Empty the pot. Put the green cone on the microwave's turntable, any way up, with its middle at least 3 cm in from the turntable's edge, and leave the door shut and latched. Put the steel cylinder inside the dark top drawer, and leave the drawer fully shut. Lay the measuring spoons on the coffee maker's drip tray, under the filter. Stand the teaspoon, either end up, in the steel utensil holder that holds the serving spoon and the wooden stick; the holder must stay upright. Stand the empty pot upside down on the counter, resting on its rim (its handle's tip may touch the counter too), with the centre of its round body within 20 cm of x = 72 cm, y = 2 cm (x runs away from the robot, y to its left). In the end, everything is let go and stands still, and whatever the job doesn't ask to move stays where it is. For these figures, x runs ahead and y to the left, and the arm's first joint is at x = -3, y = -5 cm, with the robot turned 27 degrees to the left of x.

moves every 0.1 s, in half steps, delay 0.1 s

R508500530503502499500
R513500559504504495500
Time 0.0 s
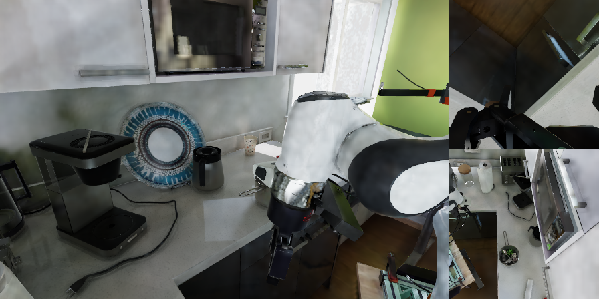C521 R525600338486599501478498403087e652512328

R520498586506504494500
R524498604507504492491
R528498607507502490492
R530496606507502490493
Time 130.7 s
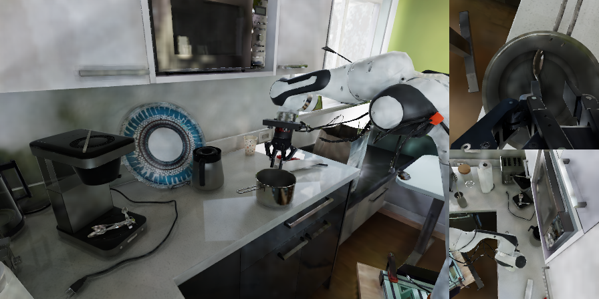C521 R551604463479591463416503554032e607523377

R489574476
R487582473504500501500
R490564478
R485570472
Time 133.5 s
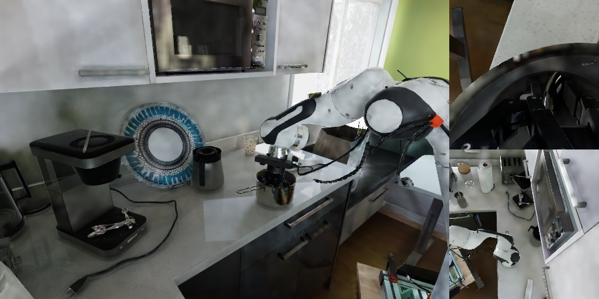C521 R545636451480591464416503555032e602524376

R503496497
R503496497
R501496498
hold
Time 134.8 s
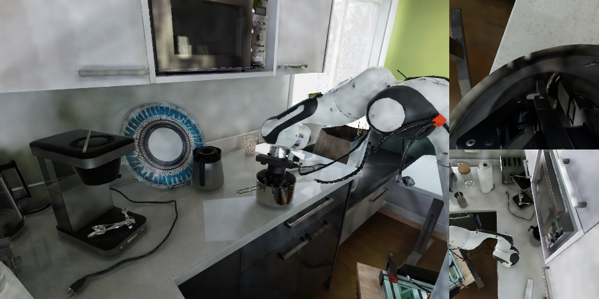C521 R545635451479591465416502555014e603524375

R503508499501500498486
R503512497499500497490
R503512497499498497490
R503512497499500497490
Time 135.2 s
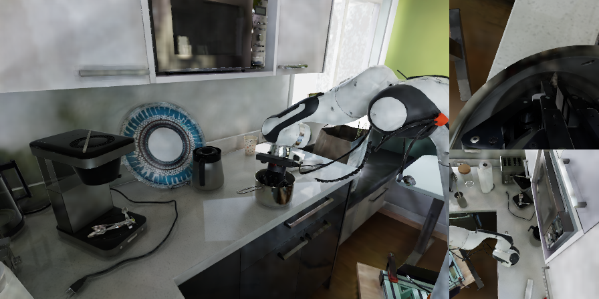C521 R545634451478591465416501555010e604523375

R503512499
R503512499
R503512499
R503512499
R503512499
R503512499
R503496497496500501490
R501480496491500503490
R501462496487500507490
R501444498484500510490
R495414503484500512490
R491390508483500514490
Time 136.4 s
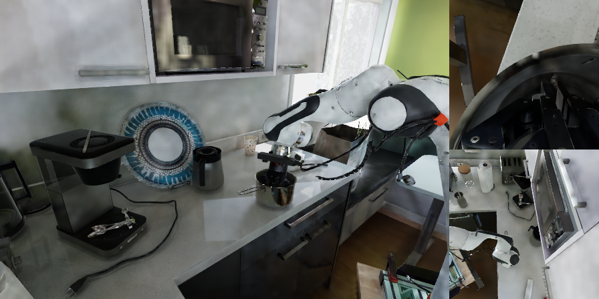C521 R547632450477589460417504555010e605523376

R486368510483500516490
R487354509482500517490
R489344507480500519490
R489342507478500518490
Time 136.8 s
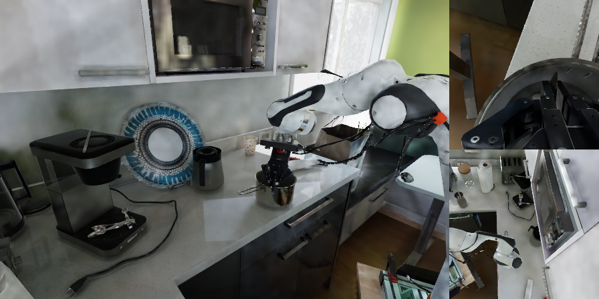C521 R546616450472583452416503554010e607523377

R491342508475502520490
R491344508474502517490
R491386510480502511490
R490428514488502505490
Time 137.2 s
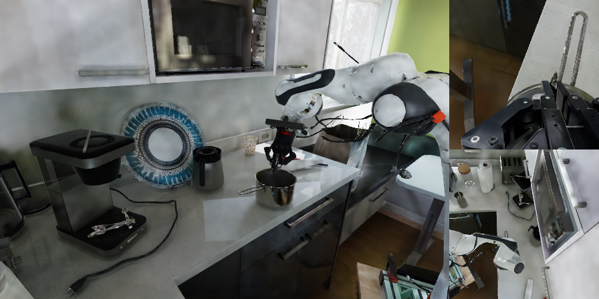C521 R547596449464574443416501554010e609523378

R486464512493502502490
R485478508
R486480506
R489476507
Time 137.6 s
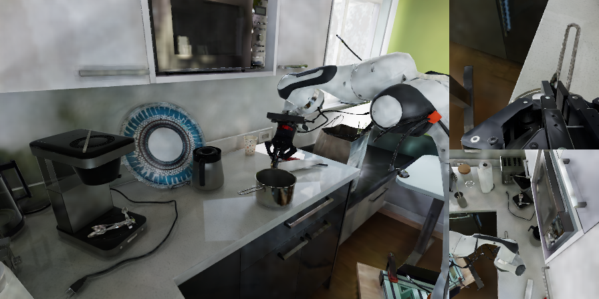C521 R546595450464572441416501554010e610524380

R491474510
R495478509
R498486506
R499494504
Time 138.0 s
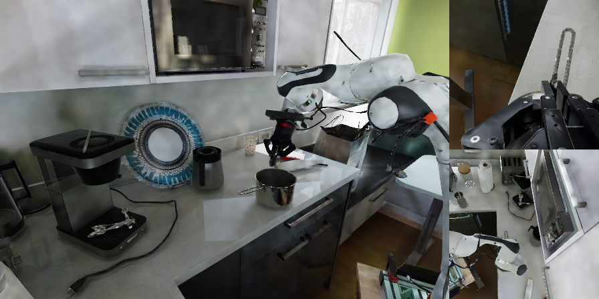C521 R545592451463572441416502555010e609525381

hold
R501504498
R501504498
hold
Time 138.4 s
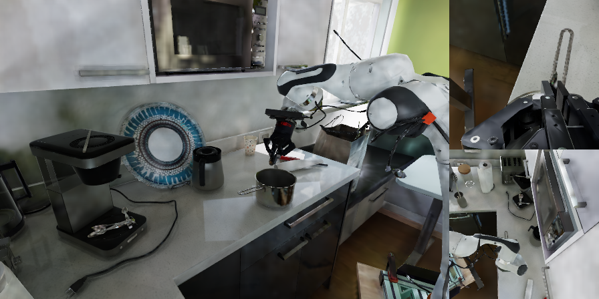C521 R545592451463572441416502555010e609525381

hold
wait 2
R490492470494498500490
R480484442489496503490
R473476418483494501490
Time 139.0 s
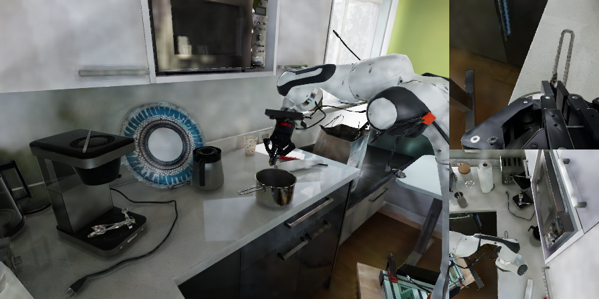C521 R544591449463570439416503554010e609525381

R480480429487496502490
R481478421485496502490
R480474414485496502490
R478472401481496500490
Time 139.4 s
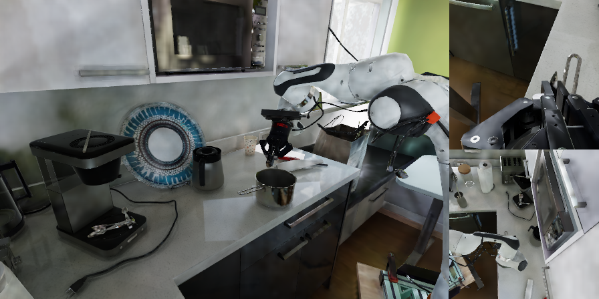C521 R540588440465564432414506550010e609524379

R483478419487498500490
R482478415485498502490
R482476411485498502490
R478472401480496502490
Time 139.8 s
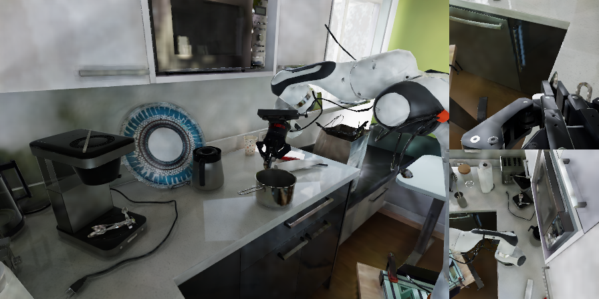C521 R536585429466558426412509547010e609522376

R485478420485498500490
R484478416485498500490
R484478411485498502490
R480474402480496502490
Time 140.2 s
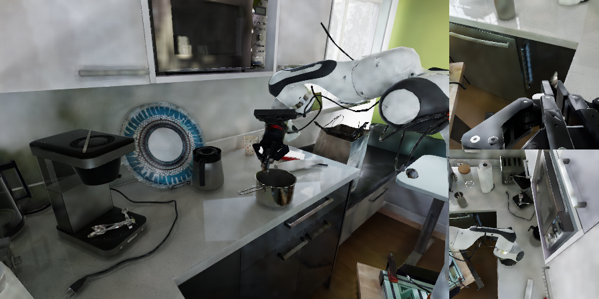C521 R532582418468551420411512543010e609520373

R485480420485498500490
R486480418485498500490
R484478411485498502490
R480474402481498500490
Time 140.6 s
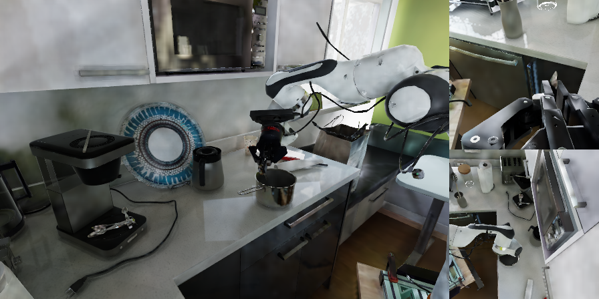C521 R528579408470544415409515540010e609519370

R488480419485498500490
R486480416485498500490
R485478412484496499490
R482476402481496500490
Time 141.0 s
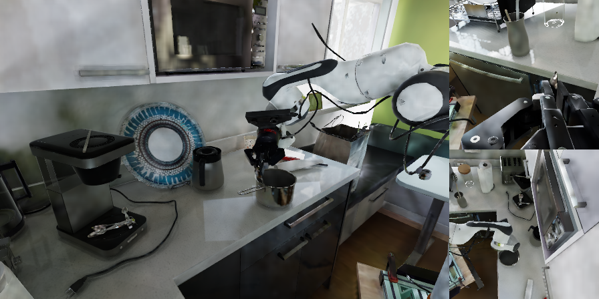C521 R524576397472536411408517536010e609518367

R489482421485498500490
R488482419485498500490
R487480412485498500490
R484476403482496498490
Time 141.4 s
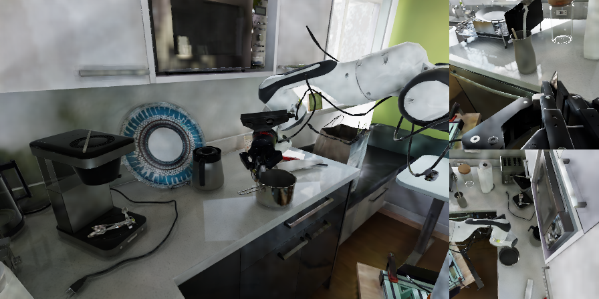C521 R521573386475528407407519531010e609517365

R489482419486496498490
R490482417486496498490
R489482415484496499490
R485478405482496498490
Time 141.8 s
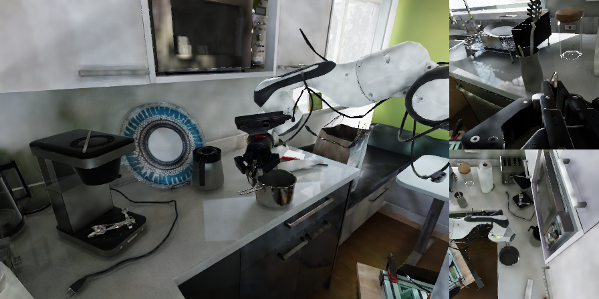C521 R517570375478520404406521526010e609516362

R491484422486498498490
R490484417486496498490
R489482415486496498490
R486480404482494498490
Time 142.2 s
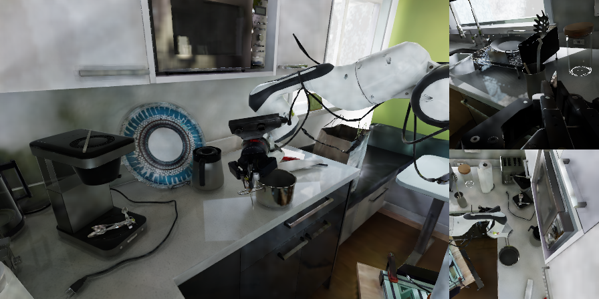C521 R514567365482512402405522520010e608516360

R493486422486496498490
R491486420486496498490
R492484418484496497490
R489480407482494498490
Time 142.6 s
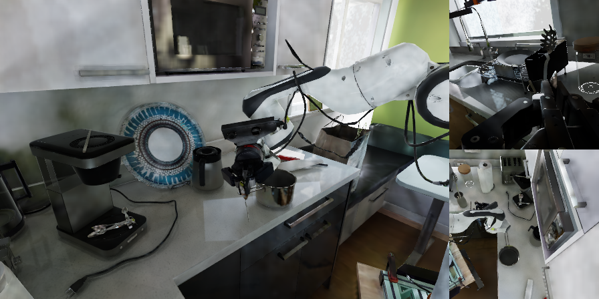C521 R511564354486503401404523515010e607515359

R495486423486496498490
R491488420487494496490
R490486417487494496490
R487482408484494497490
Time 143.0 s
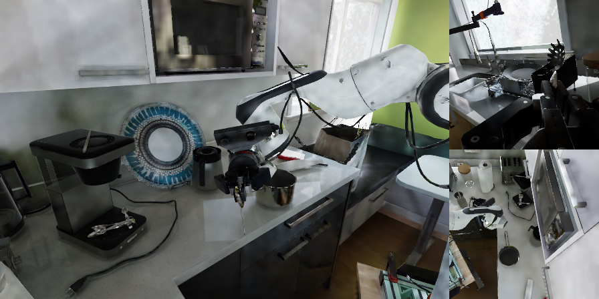C521 R508561343490494401403523508010e606515357

R491488426489496496490
R490490424487496496490
R487490421484496497490
R481488412482494497490
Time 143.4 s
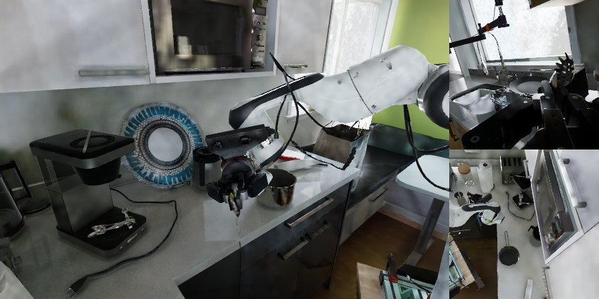C521 R505558332494486401403523503010e604515355

R485496428487496496490
R483500426487494496490
R478500422487494496490
R476500415485494495490
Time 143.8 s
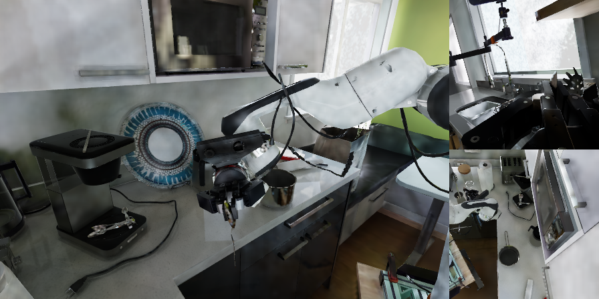C521 R503555321499478403402522496010e602516353

R475508404487492496490
R475516398489492495490
R477520413493496496490
R479528418497496497490
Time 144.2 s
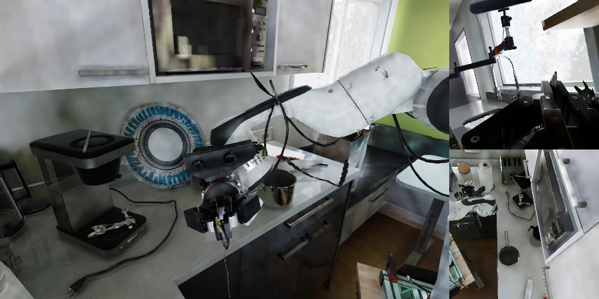C521 R500554307504470405403522489010e598517352

R481534425
R483536432503498499490
R484532449
R486532456
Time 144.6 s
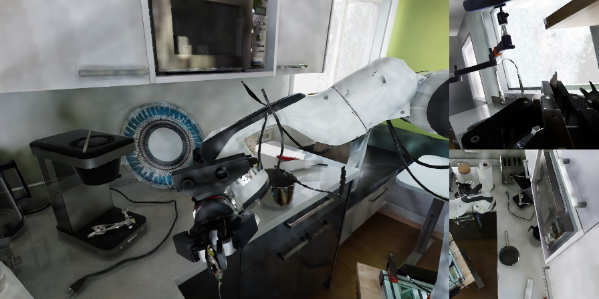C521 R499556298507468406404524485010e596518351

R485530460506502502490
R487530462505502504490
R487528462505502504490
R488528465
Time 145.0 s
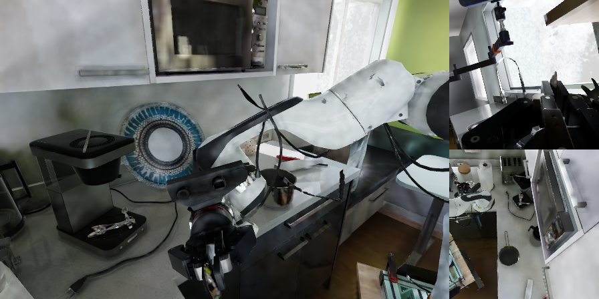C521 R499558294508468406404524484010e594519350

R487526467
R487526467506502502490
R487526467
R488526471
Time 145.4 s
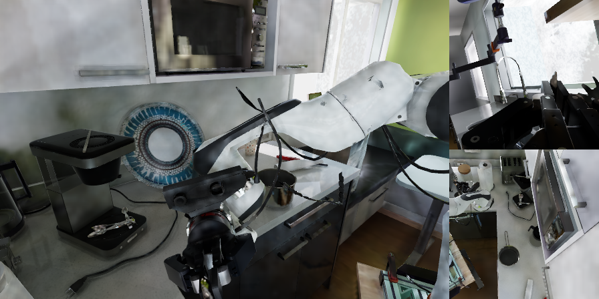C521 R498559291509468406404524483010e593519350

R489524476
R491522482
R490520484505502504490
R491520487505504504490
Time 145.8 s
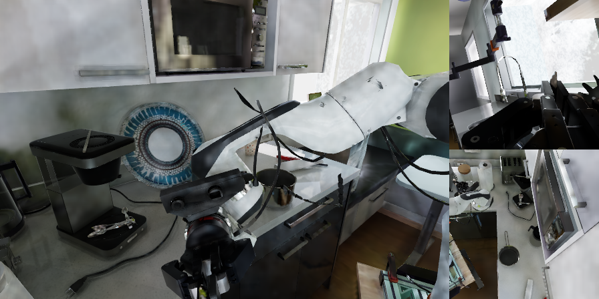C521 R498559290509468406404524483010e593520350

R491520487505504504490
R493518487
R499514491
R501508496
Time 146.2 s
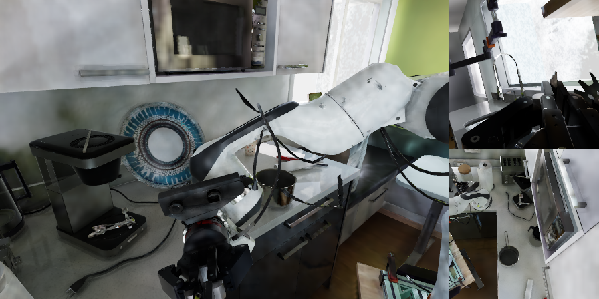C521 R497561288508470405404523485010e592520349

R502504501
R503502505
R503502505
R503500503
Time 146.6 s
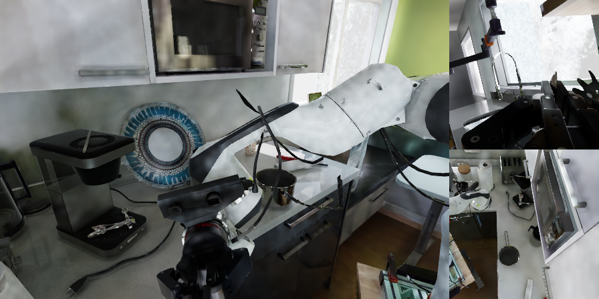C521 R496562288508470405404523485010e592520349

hold
R504500499
R504500499
R504500499
R504500499
R504500499
R504520501
R504538501499502502490
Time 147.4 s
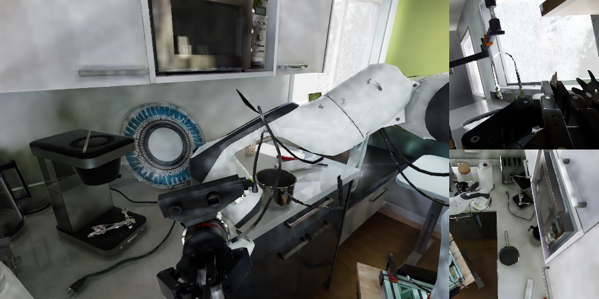C521 R497562288508470405404523485010e592520349

R503556503
R499570502497506501490
R497576501497508501490
R497576501499508504490
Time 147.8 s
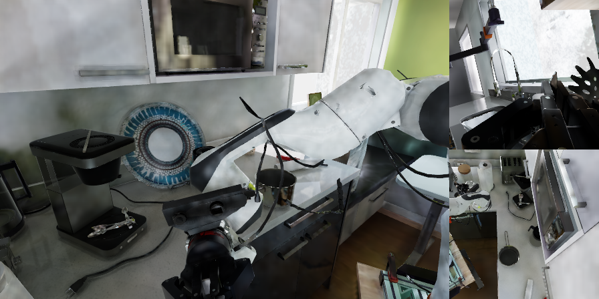C521 R497570288506470405403522487010e590522350

R497572501499506504490
R497568501501504504490
R499562502500504506490
R499560502500502506490
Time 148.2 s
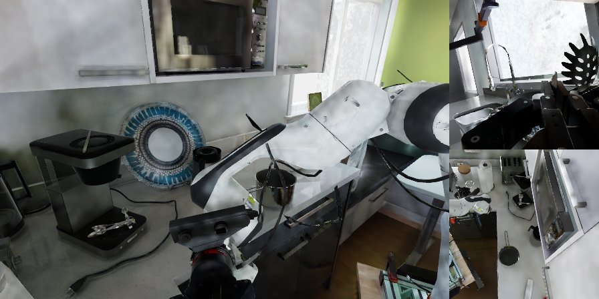C521 R498579289504470405403520490010e586524352

R501556503500502506490
R501554503500500506490
R501550503500500506490
R499546502
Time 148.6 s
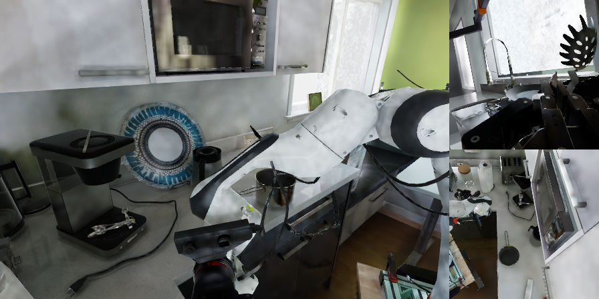C521 R499587289505470405402517490010e583527353

R497538501
R496528501501500504490
R494522500
R494522500
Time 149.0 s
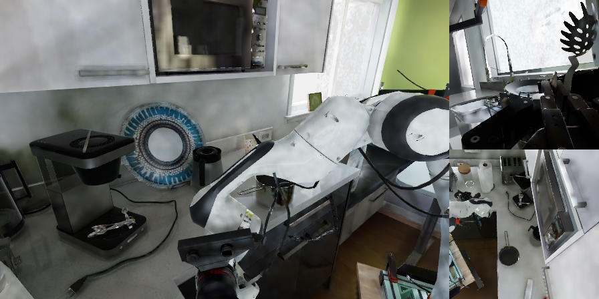C521 R499591290504470405402516491010e581528354

R494522500501498504490
R494524500
R493524502
R493520502
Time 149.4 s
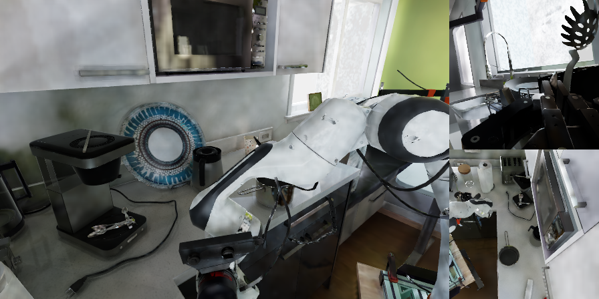C521 R500593290505471404402515490010e580529355

R492514500
R492510500
R492506498
R494504498
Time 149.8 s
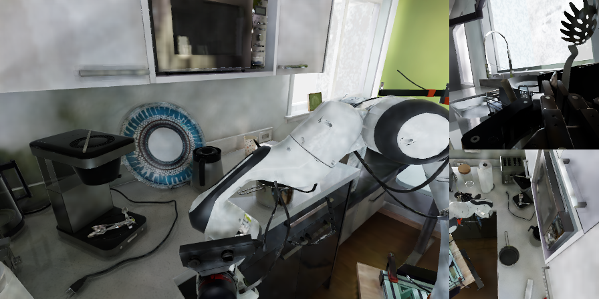C521 R500595290505471405402515490010e579530355

R494504500
R494504500
R496504501
R496504499
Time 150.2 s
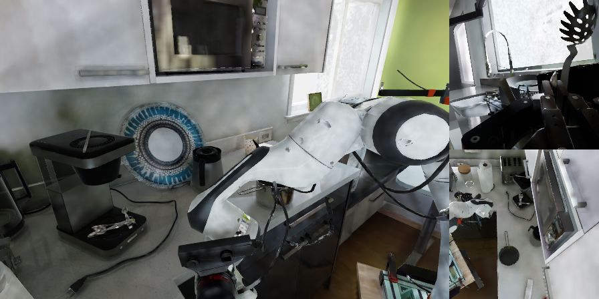C521 R499595290506471404401514490010e579531355

hold
hold
hold
R503496499
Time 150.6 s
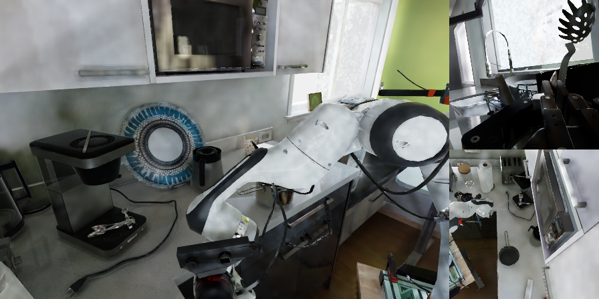C521 R498596290506471405401514490010e578531356

R502496501
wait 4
R503496499499500502514
R502496501499500502512
R502498501499500502512
hold
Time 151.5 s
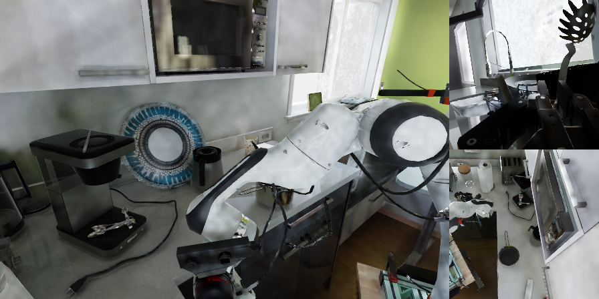C521 R498596290506471405401513490022e578531355

hold
hold
hold
hold
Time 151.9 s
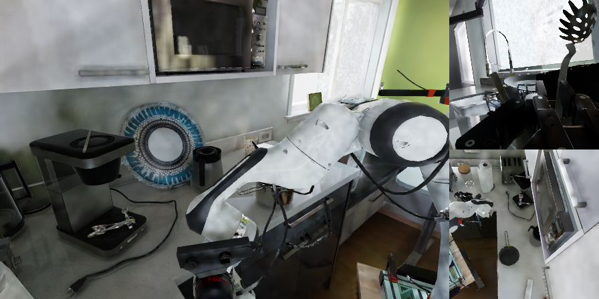C521 R499596290506471405401513490022e578531356

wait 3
R501496523
R498494547
R496484574494506498500
R492474592488510498500
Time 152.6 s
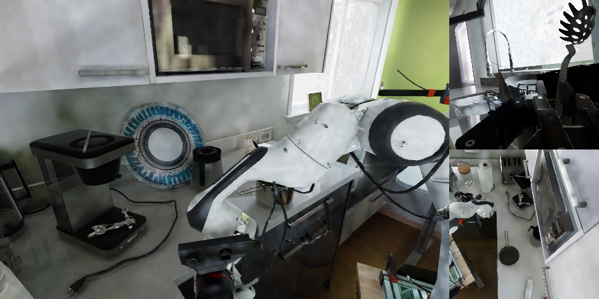C521 R499595294506470405401512490022e579531357

R494476580487508496500
R497474579489510495500
R497474577490512491500
R497476564493512489500
